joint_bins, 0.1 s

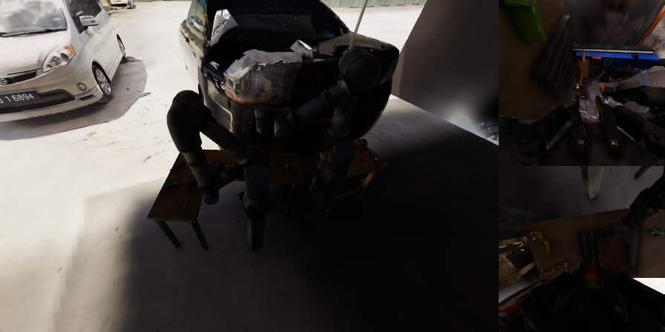R joints -24 -96 -124 -56 85 -86, 318 68 662, 4 -13 -99, 49 87 -9, 24. L joints -15 -130 -146 -79 53 82, 287 200 585, 37 -93 -6, 9 -3 100, 35. Camera -509 482 1448, 66 -24 -71, -35 -94 0

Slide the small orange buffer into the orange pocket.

126 118 135 140 118 118 0 128 128 128 128 128 128 102
